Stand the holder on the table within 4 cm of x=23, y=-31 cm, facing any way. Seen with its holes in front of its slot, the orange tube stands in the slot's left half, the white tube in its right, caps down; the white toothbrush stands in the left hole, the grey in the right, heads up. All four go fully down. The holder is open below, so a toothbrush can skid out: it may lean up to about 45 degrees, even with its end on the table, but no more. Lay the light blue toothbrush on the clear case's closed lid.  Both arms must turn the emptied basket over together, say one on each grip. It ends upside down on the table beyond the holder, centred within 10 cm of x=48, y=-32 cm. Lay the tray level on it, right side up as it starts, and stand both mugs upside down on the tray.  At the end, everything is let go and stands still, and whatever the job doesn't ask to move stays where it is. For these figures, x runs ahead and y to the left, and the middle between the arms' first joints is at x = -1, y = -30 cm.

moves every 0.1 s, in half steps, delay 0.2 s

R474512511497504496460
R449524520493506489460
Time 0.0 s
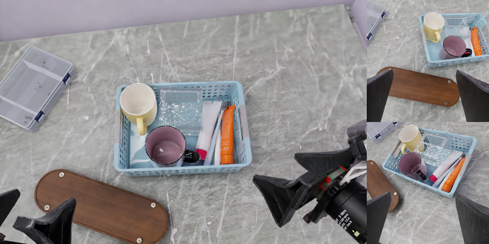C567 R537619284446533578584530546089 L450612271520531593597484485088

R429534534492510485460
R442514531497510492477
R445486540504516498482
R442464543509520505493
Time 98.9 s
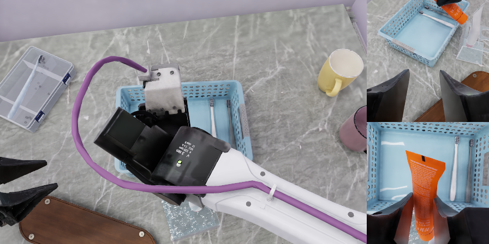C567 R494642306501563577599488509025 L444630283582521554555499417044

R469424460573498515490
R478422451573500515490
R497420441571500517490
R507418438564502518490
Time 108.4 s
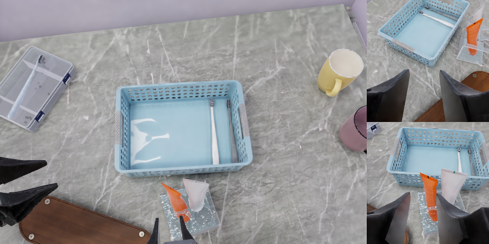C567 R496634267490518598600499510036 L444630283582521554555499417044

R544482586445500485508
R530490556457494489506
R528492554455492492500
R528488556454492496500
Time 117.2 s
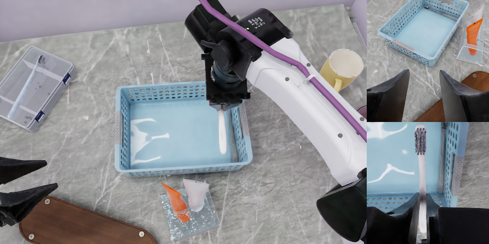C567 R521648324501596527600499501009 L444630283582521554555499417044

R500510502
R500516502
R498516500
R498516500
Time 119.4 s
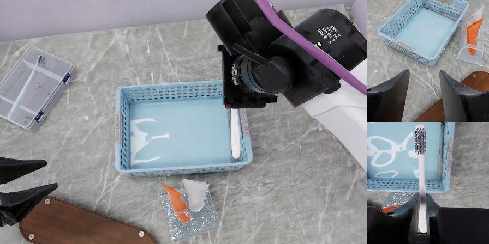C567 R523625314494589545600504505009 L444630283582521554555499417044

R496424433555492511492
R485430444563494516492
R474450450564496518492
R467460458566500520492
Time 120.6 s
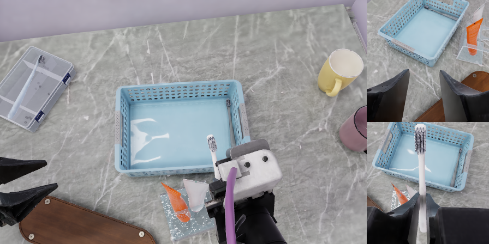C567 R513619278472542586595498532009 L444630283582521554555499417044

R456486499539510529492
R447512490539506525492
R447528488534504518492
R455516491530504520492
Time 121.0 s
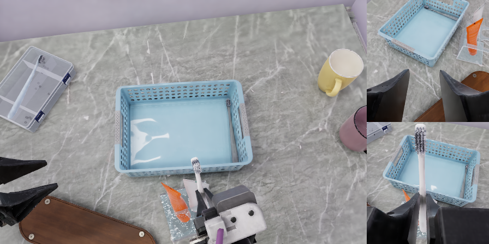C567 R506622274468522592594497533009 L444630283582521554555499417044

R464496496523504525492
R474486497519504526492
R482484498515504524492
R492488499510504519492
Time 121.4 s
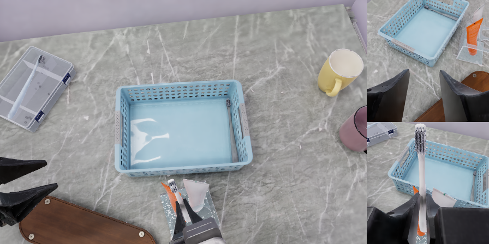C567 R498631272467510594594493534009 L444630283582521554555499417044

R498494500506504515492
R502498500505502511492
R502504498503502508492
R502512498501500506492
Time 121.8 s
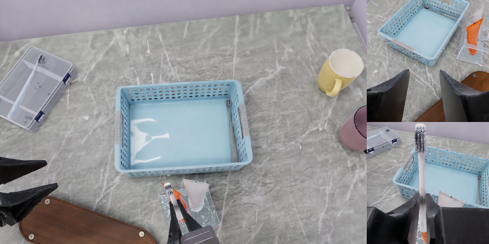C567 R496632272467503594594497533009 L444630283582521554555499417044

R502512498
R502508498
R502504498
hold
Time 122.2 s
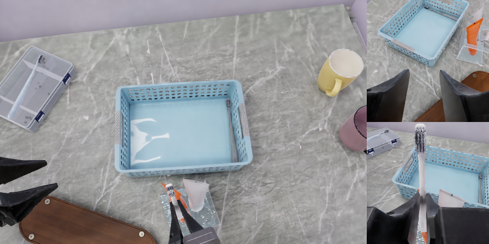C567 R497634272467502595595498533009 L444630283582521554555499417044

hold
hold
hold
hold
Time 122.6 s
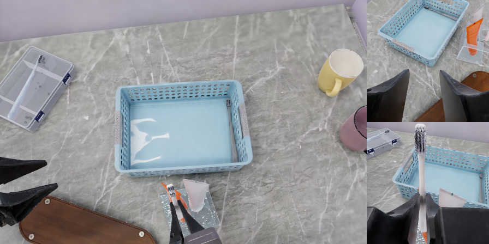C567 R497634272467502595595499533009 L444630283582521554555499417044

hold
hold
hold
hold
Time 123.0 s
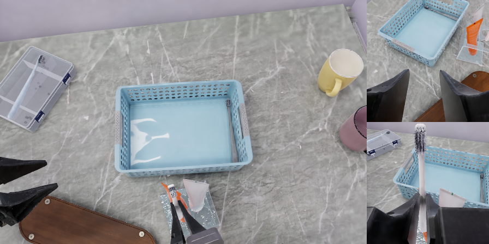C567 R497634272467501594594500533009 L444630283582521554555499417044

hold
R500514498
R500526496
R502540496
R502546498
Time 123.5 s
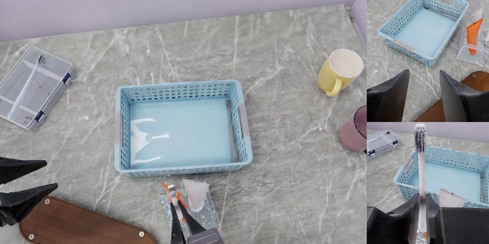C567 R497635272467501594594500533009 L444630283582521554555499417044

R502548500
R500548500501502506492
R498546500501502508492
R498538500501500508492
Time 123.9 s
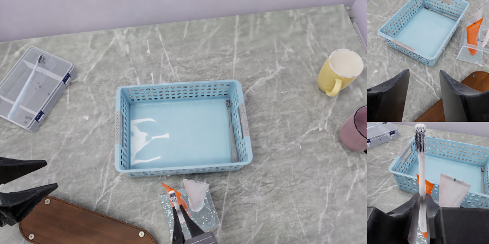C567 R498644271467502594594496533009 L444630283582521554555499417044

R498526502501500510492
R498508502501500512492
R496504502501500510492
R498504502499500508492
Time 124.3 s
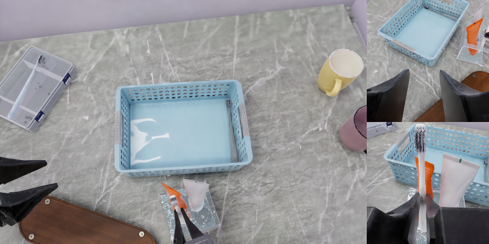C567 R498652271468502595594495533009 L444630283582521554555499417044

R498510502
R500514502
R500518502
R500518502
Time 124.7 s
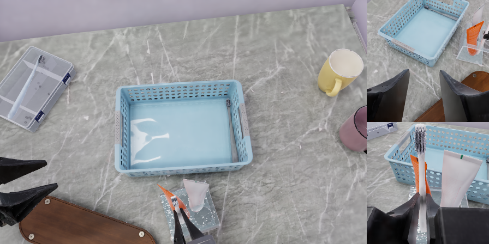C567 R498654271467501595595498533009 L444630283582521554555499417044

R498514502
R498506502
hold
R498496502
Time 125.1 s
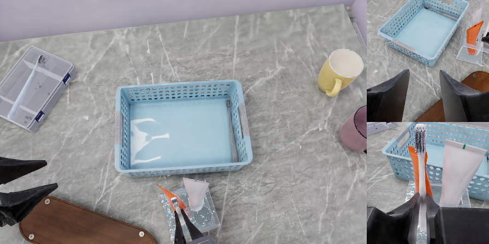C567 R498657271468501595595497533009 L444630283582521554555499417044

R498496502
hold
hold
hold
hold
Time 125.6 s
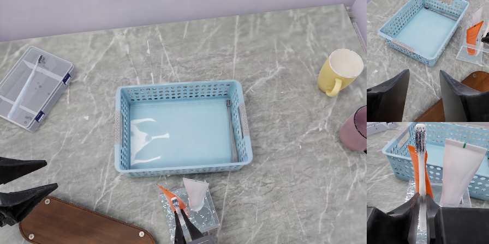C567 R498657271467501595595497533009 L444630283582521554555499417044

hold
R498498502500500502514
R498498502500500502511
R498498502500500500510
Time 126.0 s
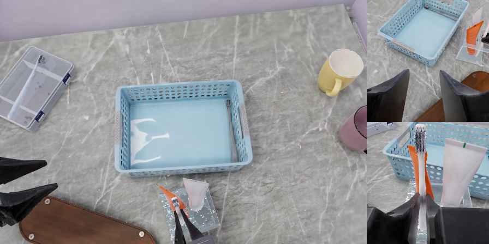C567 R498657271467501595595499533009 L444630283582521554555499417044

hold
hold
hold
hold
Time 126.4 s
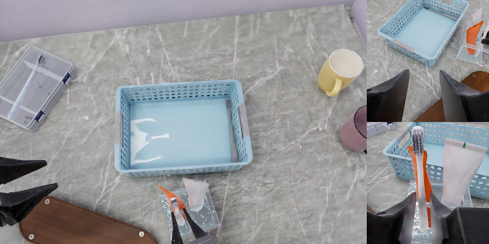C567 R498657271467501595595499533020 L444630283582521554555499417044

hold
R507496477
R516494452
R530490439498500498500
R544484435496502498500
R571468476483510494500
R593458513471514490500
R604462541464516484500
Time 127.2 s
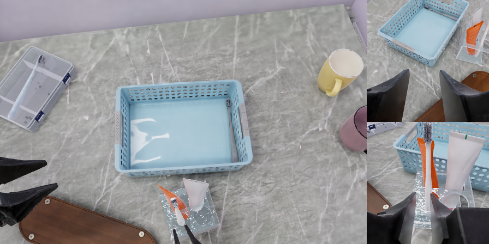C567 R499655262464502593593501536020 L444630283582521554555499417044

R610482556457514475500
R602496559457512469500
R600498571447508469500
R598500576441508471500
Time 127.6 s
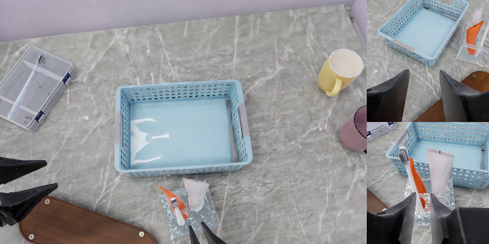C567 R507646265468511594595508531020 L444630283582521554555499417044

R574512551451504472500
R552534540449498472500
R532550536447492469500
R529540558443496475524
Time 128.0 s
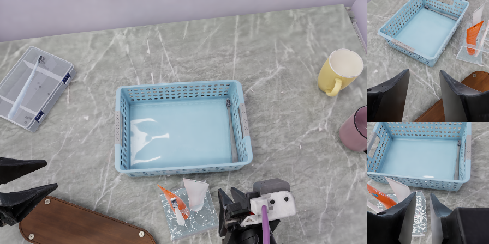C567 R520640279477532592597510521020 L444630283582521554555499417044

R530522572444500481524
R520518565442496483518
R521518561442492483500
R521518561440492483500
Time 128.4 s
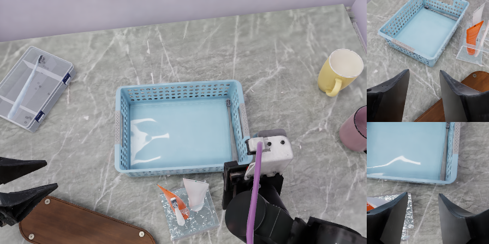C567 R526644290485556581599507514043 L444630283582521554555499417044

R523518559439492485500
R519520559439494485500
R515522558439494487500
R510520531455492489500
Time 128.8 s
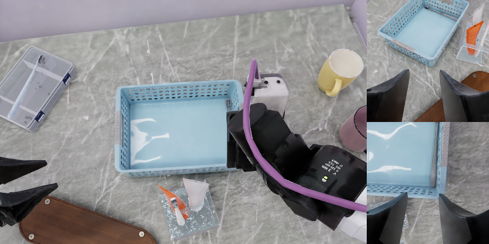C567 R529645304490577563599506508043 L444630283582521554555499417044

R501526528457492489500
R495528524459494489500
R485522539463496491500
R487528539467498492500
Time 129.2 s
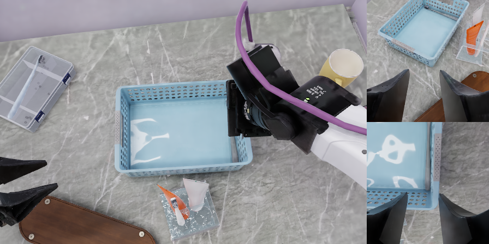C567 R530648314494589545600503506043 L444630283582521554555499417044

R501528522469500490500
R500518514473498491500
R499512510479498493500
R502510504481496494500
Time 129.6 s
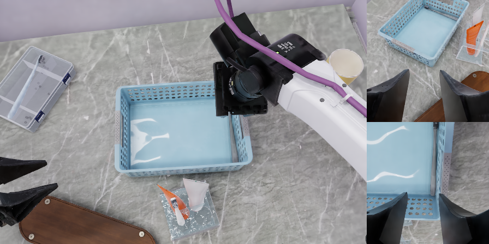C567 R527652322496595532600502505043 L444630283582521554555499417044

R506512503483498494500
R506510503485498494500
R503512504485498494500
R503512504485498494500
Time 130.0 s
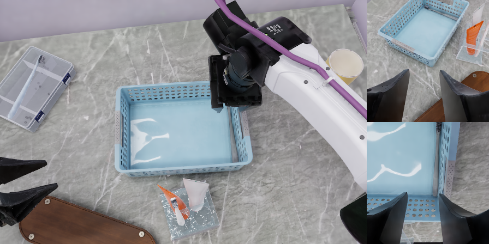C567 R525653325497596526600502504043 L444630283582521554555499417044

R504510502487498494500
R508510497489498495500
R511506491491498495500
R511504491493496495500
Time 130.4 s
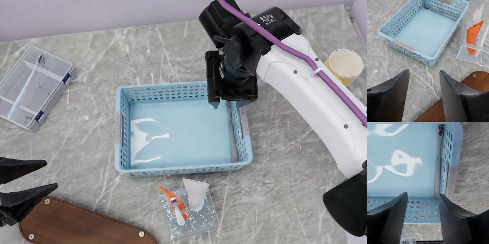C567 R524655327498597522600501504043 L444630283582521554555499417044

R509502495495496495500
R507502495495496495500
R506504497
R506506497
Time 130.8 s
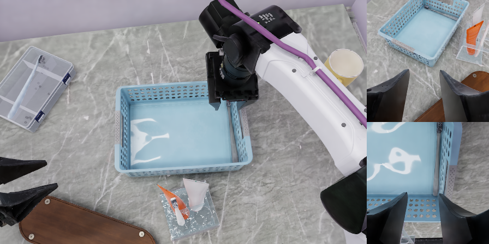C567 R524654327499598520600500504043 L444630283582521554555499417044

R504504497
hold
hold
hold
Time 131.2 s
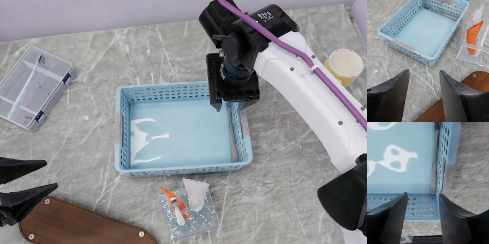C567 R525655326500598518600499505043 L444630283582521554555499417044

hold
R496516498500502486472
R495536495498502469472
R497554494499502456480
R500566484500502448500
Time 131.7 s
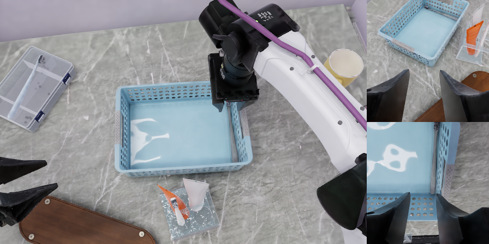C567 R525656327502598518600497505026 L444630283582521554555499417044

R509566477498502451500
R518554484499504460500
R529546497503506472500
R534546504504506480500
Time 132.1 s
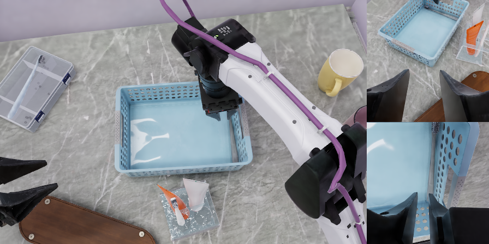C567 R524667325520597515597478508016 L444630283582521554555499417044

R534548504506506487500
R531546508507504493500
R519522512512504497500
R520506519514504500500
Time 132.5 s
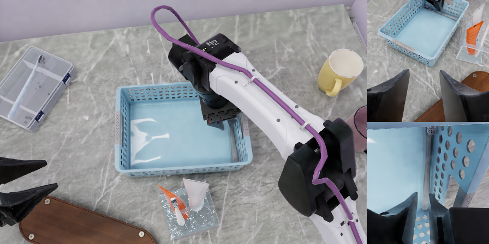C567 R527676323530595510595469509016 L444630283582521554555499417044

R519492522516502500500
R518484520516500500500
R516478516514500500500
R510474513514500500500
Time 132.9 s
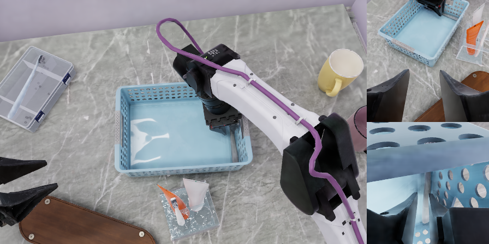C567 R529683323531595509595469508016 L444630283582521554555499417044

R509472511512500499500
R509472509512500497500
R511478507510500497500
R509486507510500497500
